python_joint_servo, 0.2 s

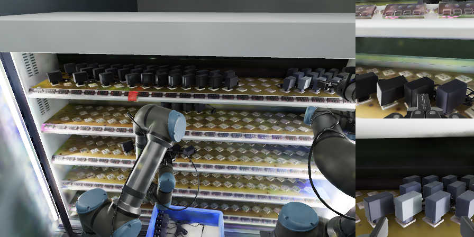R joints -112 -68 -120 0 113 -3, 439 -595 571, 99 0 -11, 1 -100 0, 88. L joints -120 -137 -138 81 130 -9, 454 171 113, 97 18 -16, 19 -98 0, 0. Camera -563 0 889, 88 8 -47, 9 -100 0
right.servo_j([-1.962, -1.187, -2.097, 0.001, 1.978, -0.059])
right.gripper.move(0.088)
left.servo_j([-2.087, -2.398, -2.404, 1.419, 2.273, -0.161])
left.gripper.move(0.000)

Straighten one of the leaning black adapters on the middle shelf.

left.servo_j([-2.154, -2.445, -2.188, 1.286, 2.321, -0.138])
